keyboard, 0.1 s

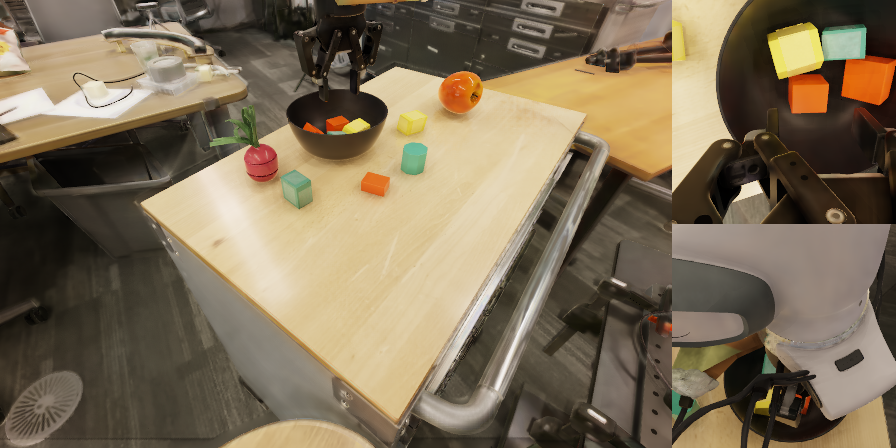R 1 226 547, -2 100 -1, -86 -3 -51, 57. Camera 313, -2 70 71, 100 2 0

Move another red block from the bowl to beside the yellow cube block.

> x1
